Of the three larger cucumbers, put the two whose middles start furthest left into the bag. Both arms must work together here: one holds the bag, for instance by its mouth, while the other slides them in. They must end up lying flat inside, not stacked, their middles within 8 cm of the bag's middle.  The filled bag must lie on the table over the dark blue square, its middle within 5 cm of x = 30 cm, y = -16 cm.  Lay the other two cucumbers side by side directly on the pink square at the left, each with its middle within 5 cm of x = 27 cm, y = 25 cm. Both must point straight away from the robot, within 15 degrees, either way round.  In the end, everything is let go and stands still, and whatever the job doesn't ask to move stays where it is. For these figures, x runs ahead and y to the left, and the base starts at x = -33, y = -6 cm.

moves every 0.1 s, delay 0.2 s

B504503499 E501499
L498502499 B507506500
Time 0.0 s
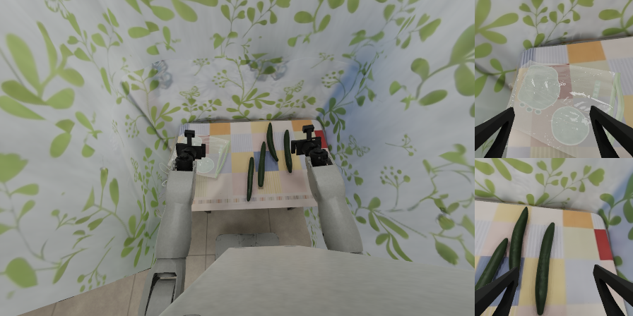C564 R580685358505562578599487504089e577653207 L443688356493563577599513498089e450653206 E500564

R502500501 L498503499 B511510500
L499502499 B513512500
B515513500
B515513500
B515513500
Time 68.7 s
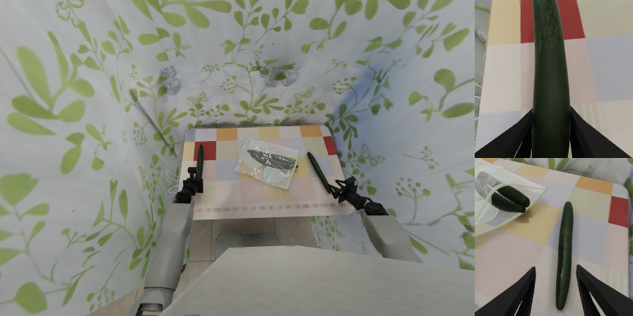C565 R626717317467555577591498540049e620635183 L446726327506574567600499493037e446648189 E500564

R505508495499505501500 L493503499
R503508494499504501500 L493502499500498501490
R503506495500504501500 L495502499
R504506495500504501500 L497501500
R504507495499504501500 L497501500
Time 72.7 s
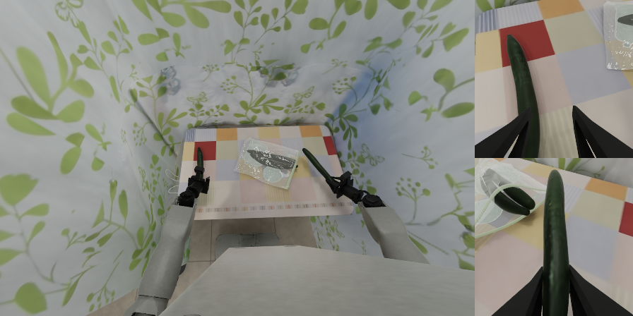C565 R622715324457555571585498553028e623636191 L458714327519567572596502473048e441646185 E500564

R487489507502491500490 L514483506500508502500
R484489510503490500490 L517485506501509502500
R484489514503488499490 L524483506502512502500
R484489516503487498490 L529482506501514501500
R482489519504486498490 L526483510502514502500
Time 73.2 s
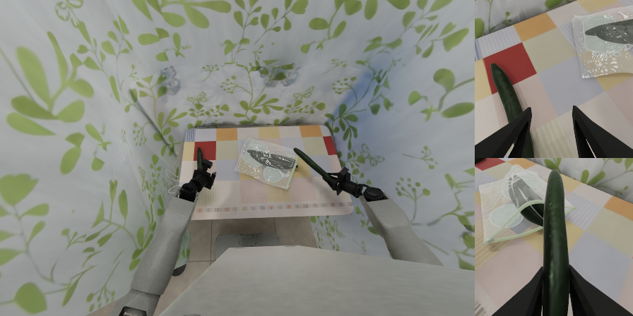C565 R614711325445554563574497567028e628634195 L469704330531566568589505454048e433644189 E500564

R477491518504485499490 L527486510502515503500
R482492516503488499490 L521489508502512502500
R482491516504488499490 L524492507502512502506
R479493515504486499490 L529494506501514502506
R483492516503488499490 L528494505501513501500
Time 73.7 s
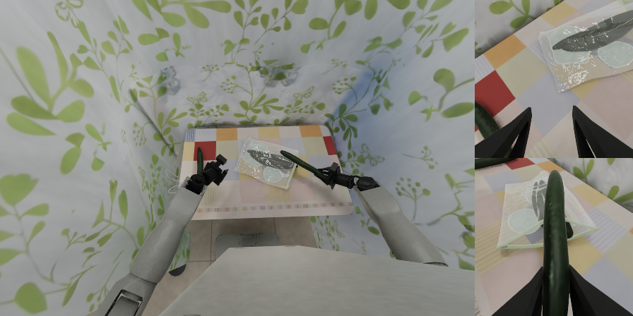C565 R603709330432554550556493582028e630634205 L485698332545566560575508434049e427644199 E500564

R482491518503488499490 L525492510503512502500
R479492517504486499490 L528494509503514502500
R482491517504487499490 L527495506501513502500
R480491517504488500490 L526494509502512502505
R478493517503486499490 L530494508502514502505
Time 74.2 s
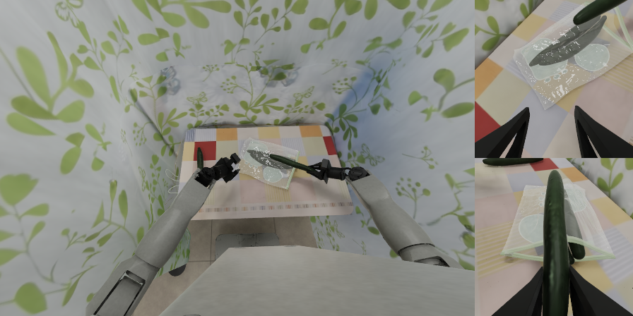C565 R592709334424554535536490593028e629635216 L501696333557567548556511418053e425644210 E500564

R481493516503488499490 L526494508502512501500
R478491518503488500490 L528493509502512501500
R475492516503487500490 L530494509502514502500
R477493516503488500490 L529495507501513501500
R481493515503490501490 L525492510502510500505
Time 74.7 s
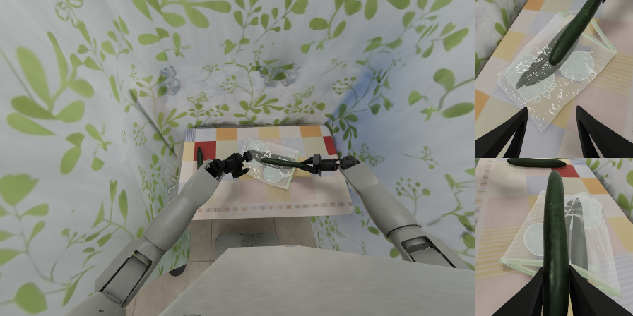C565 R583708338419555519514487598028e626635228 L515695335564568535535514408057e426643222 E500564

R483494512503491501490 L519494508502508501505
R487494511503493500490 L517496506501507501500
R489495509502494500490 L514497504501506500500
R491495508501495500490 L512498503501505500500
R492495508502496500490 L508498503501504501500
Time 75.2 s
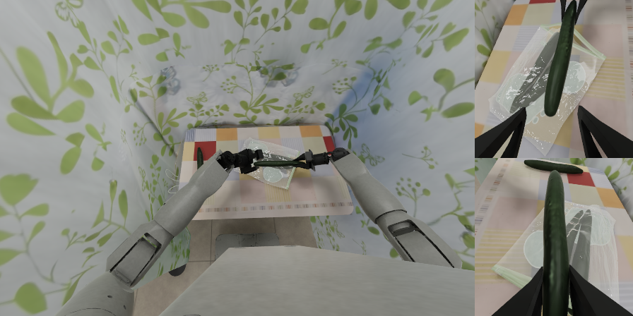C565 R575708342417555506498485599028e622636238 L526693337568569525519516403061e429643233 E500564

R492495507502496501490 L507498502500504501500
R493496506501496501490 L507498502500504500500
R492496506501497500490 L507498503501503500500
R492495506502497500490 L508498503501503500500
R494495505502498501490 L506499501
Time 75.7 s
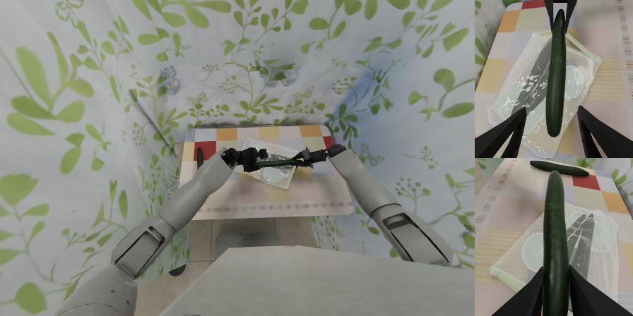C565 R572708343417556501491485598028e620636243 L530693338569569521512517402061e431642238 E500564

R496495504 L503498501
R498497503
R499497502
R498496503
R498496503
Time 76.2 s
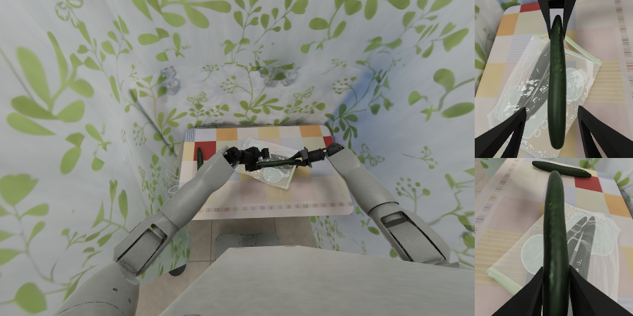C565 R571708343417556500489484598028e619636244 L532692338570569520510517402061e432642239 E500564

R498496503
R499497502
hold
hold
hold
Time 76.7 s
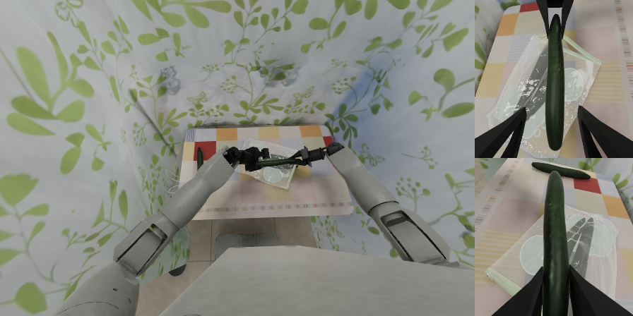C565 R571707344417555500489483598028e619636244 L532692338570569519510517402061e433642239 E500564

L504512501
L507523501
L510530501499501500492
L513529500499501500492
L510521504500500500490
L508514505500500500495
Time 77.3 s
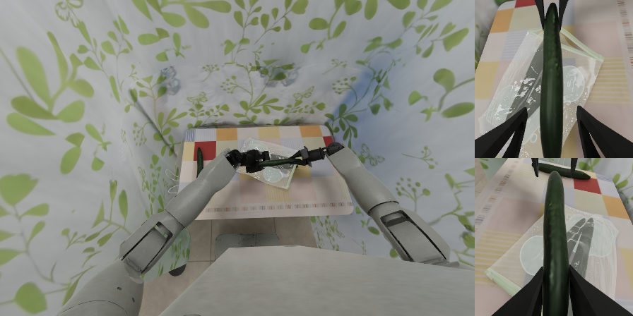C565 R571707344417555500489483598028e619636244 L534701338570569518509517402055e436643240 E500564

L504507503500500500460
L502501502500500500460
L501500500500500500468
L501500500500499500470
L501500500500499500470
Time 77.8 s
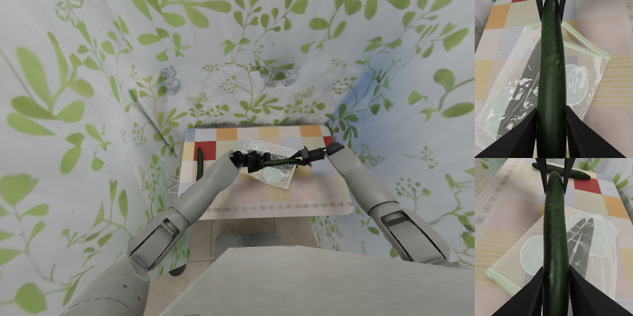C565 R571707344417555500489483598028e619636244 L536706340570570518509517402032e440644242 E500564

L501501499500500500470
R500500500500500500518
R500500500500500500518
R500500500500500500516
R501503498
R501503498 L502498500
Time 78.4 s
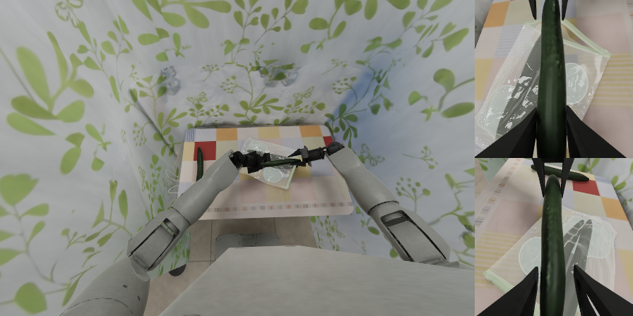C565 R570706345416554500489483598043e619636244 L536707339569570518509516402032e440644242 E500564

R501503498 L501498500
R501502498 L501498501
R506495498 L490499500499494499490
R510487498 L480499499499488498490
R519479497500502499500 L469501497498484499490
R531477495499504499500 L462509493497483500490
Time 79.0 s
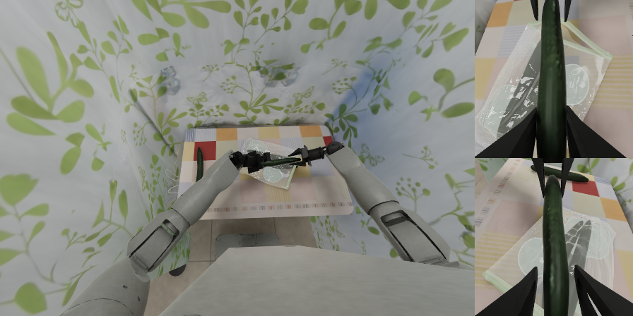C565 R569704345416554500489482598044e620635244 L535705340569569521513517402032e439644240 E500564

R530485492499504498500 L467509495498487501490
R529491492499509498500 L470506493498488499490
R528491492499513500500 L467504495498485499490
R519496491499510500500 L476501497499488499490
R521498489499510499500 L474506492497489500490
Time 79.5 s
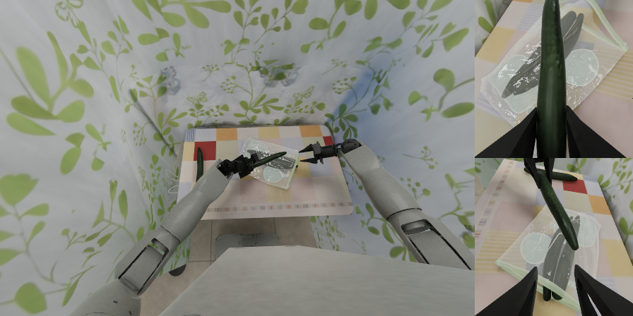C565 R581694345417555510499482598044e629632237 L520707339563569537539514409032e434646227 E500564

R526493492500514500500 L468506491497485499490
R522493493500510500500 L473502497499488499490
R517500491498506499500 L474506492498489499490
R511501493498505499500 L471506491497486499490
R506498497500504500500 L475501497499488499490
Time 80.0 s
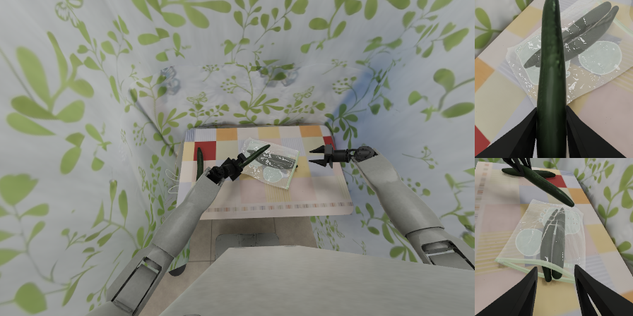C565 R592691342420555525518482597044e634631225 L506708338553569549559511420032e433647214 E500564

R503498499 L474507493498488499490
R502501499 L472508492497486498490
R502500499 L478503496498488499490
L477508493498489500490
R502500500 L472510494498485499490
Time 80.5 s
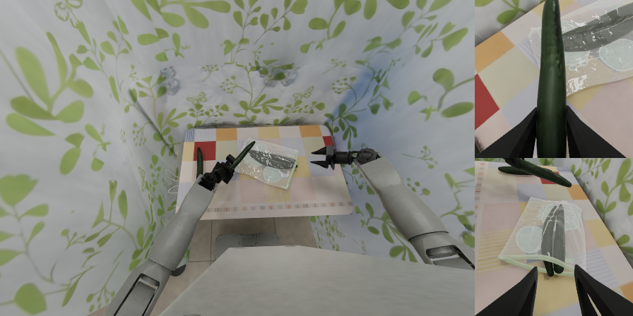C565 R593691342421555528522482596044e635630223 L492709336542569560577508437032e435647204 E500564

L479506497499488499490
L478511494498489499490
L476515492497488498490
L476512496498488499490
L475515496498488499490
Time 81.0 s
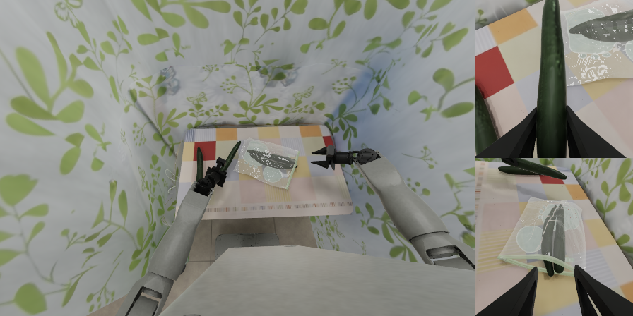C565 R593691342421555528522483596044e636630223 L480713334530570565589505455032e440648197 E500564

L474518495498486498490
L479516496499488499490
L479516496499488499490
L475518496499486498490
L478516497499488498490
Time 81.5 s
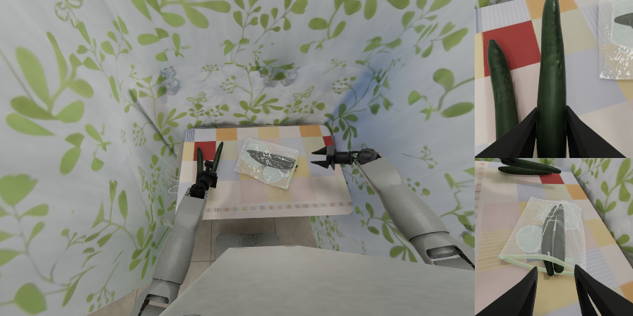C565 R594691342421555528522483596044e636630223 L466720333514571569597503477032e448649193 E500564

L482520497499490499490
L482525498499488499490
L488518499499492499490
L498519501500496499490
L502523505501498499490
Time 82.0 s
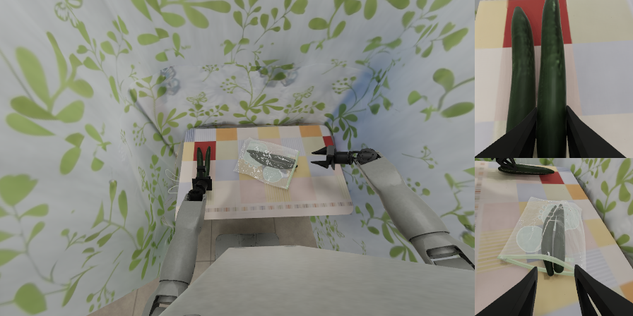C565 R594691342421555528522483596044e636630223 L454730330501573569600500499032e456650192 E500564

L500522505
L501516503499499500490
L500507502500499500514
L499503502500500500513
L500503498499500500512
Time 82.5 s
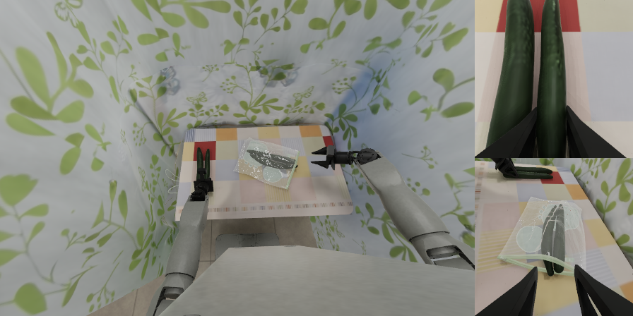C565 R594691342421555528522483596044e636630223 L455738332499572569600499502032e459650196 E500564

L498504497
L498503498
L497503498
L498503498
L499491493
L499481488
L499477486
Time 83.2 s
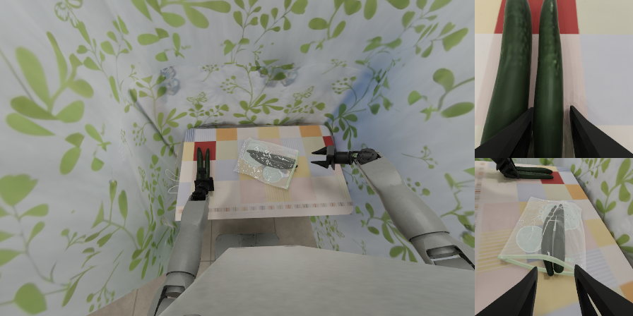C565 R594691342421555528522483596044e636630223 L456738332500572569600498502042e460650196 E500564

L500488489
L500491492
L500490492
L500488493
L501491494
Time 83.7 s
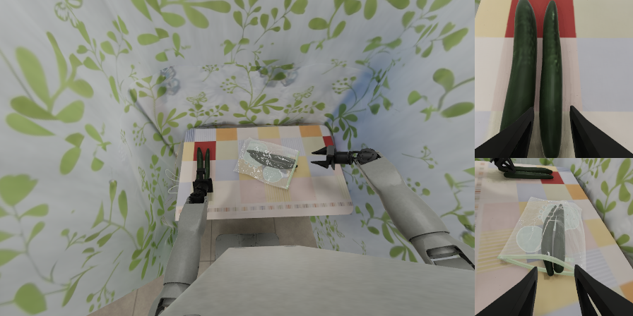C565 R594691342421555528522483596044e636630223 L455730328499572569600499503042e459649190 E500564

L500493494
L500493495
L500493495
L500493495
L500495495
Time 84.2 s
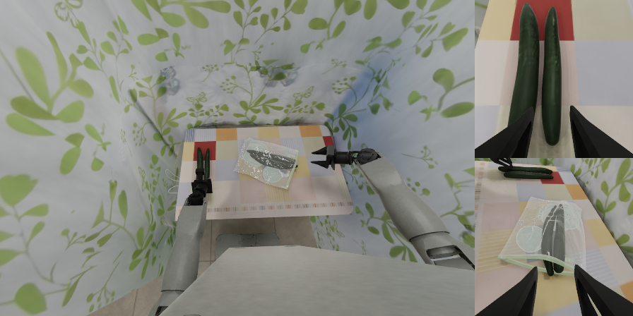C565 R594691342421555528522483596044e636630223 L455726326499572569600499503042e459649186 E500564

L500498497
hold
hold
hold
hold
